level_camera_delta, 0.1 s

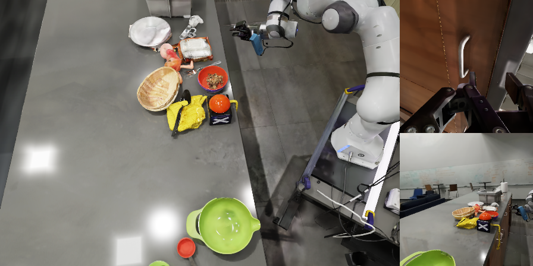R 179 1059 1165, -84 38 39, -43 -90 -5, 38. Camera 1033, 0 89 45, 100 0 0

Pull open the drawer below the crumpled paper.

R479529519500501500500
